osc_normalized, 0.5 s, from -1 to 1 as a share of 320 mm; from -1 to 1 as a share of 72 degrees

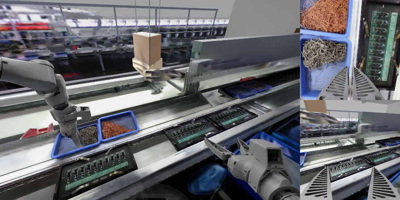R 215 -260 186, 93 0 -36, 0 -100 -1, 119. L 281 396 71, -1 0 -100, -88 -47 1, 10. Base. Camera -116 26 595, 84 2 -54, 1 -100 -1

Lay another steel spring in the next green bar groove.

[0.000, 0.000, 0.000, 0.000, 0.000, 0.000, -0.98, 0.071, 0.188, -0.039, -0.004, -0.013, -0.219, 0.84, 0.000, 0.000, 0.000]
